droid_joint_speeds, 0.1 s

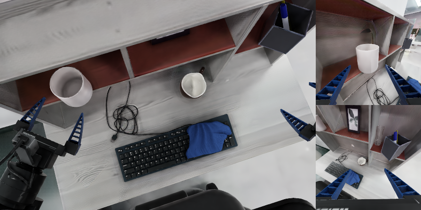R joints 49 -45 -71 -131 64 -65 50, 246 -408 392, 75 32 -57, 40 -91 2, 101. L joints 2 13 25 -133 -97 -62 -45, 402 170 393, 77 -64 -4, -64 -77 0, 101. Camera 200 -18 1065, 21 -7 -98, -30 -95 0

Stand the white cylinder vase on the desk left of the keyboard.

[0.00, 0.00, 0.00, 0.00, 0.00, 0.00, 0.00, 0.00, -0.15, -0.03, -0.18, 0.09, -0.23, 0.05, -0.04, 0.00]
